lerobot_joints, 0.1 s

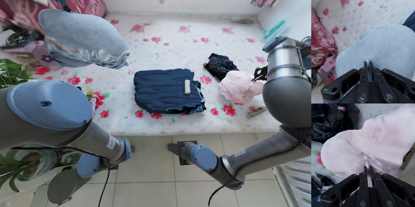R joints -127 -124 -60 -86 90 10, 502 -848 228, 0 0 -100, -74 -67 0, 9. L joints -73 -108 -43 -98 85 58, 675 354 557, 37 2 -93, -62 -74 -27, 9. Camera 91 -26 761, 40 -5 -92, -5 -100 3
{"right_j1.pos": -126.8, "right_j2.pos": -124.0, "right_j3.pos": -59.9, "right_j4.pos": -86.1, "right_j5.pos": 90.2, "right_j6.pos": 9.8, "right_grip.pos": 11, "left_j1.pos": -72.5, "left_j2.pos": -107.8, "left_j3.pos": -42.6, "left_j4.pos": -98.1, "left_j5.pos": 84.9, "left_j6.pos": 57.7, "left_grip.pos": 10}

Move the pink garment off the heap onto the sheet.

{"right_j1.pos": -126.8, "right_j2.pos": -124.0, "right_j3.pos": -59.9, "right_j4.pos": -86.1, "right_j5.pos": 90.2, "right_j6.pos": 9.9, "right_grip.pos": 1, "left_j1.pos": -72.5, "left_j2.pos": -107.8, "left_j3.pos": -42.6, "left_j4.pos": -98.1, "left_j5.pos": 84.9, "left_j6.pos": 57.7, "left_grip.pos": 0}
